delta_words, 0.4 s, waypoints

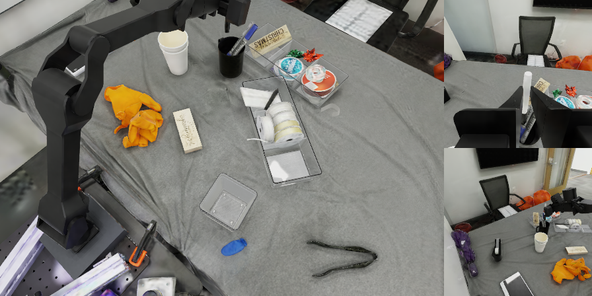R 12 463 668, 51 41 76, 83 -2 -55, 8. Camera 725, 0 89 46, 100 0 0

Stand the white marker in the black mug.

R right 4 down 73 away 15 tipaway 4 tipright 1 close 8
